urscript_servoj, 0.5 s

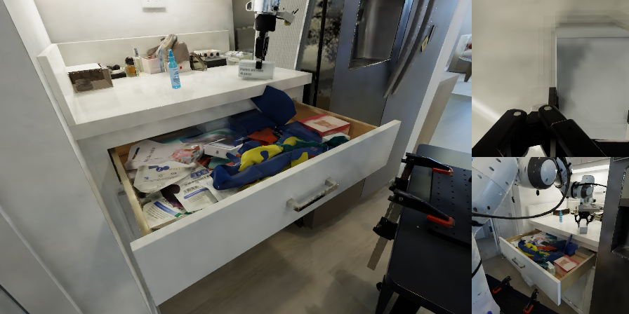R joints -23 41 11 -72 -4 118 -37, 743 -188 47, 11 5 -99, -38 93 1, 55. Camera 249 602 194, 54 -67 -51, -79 -61 -5
servoj([-0.4072, 0.7186, 0.1985, -1.2592, -0.0642, 2.0670, -0.6477])
rq_move(95)

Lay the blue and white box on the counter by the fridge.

servoj([-0.4029, 0.7460, 0.1970, -1.2281, -0.0906, 2.0567, -0.6112])
rq_move(97)
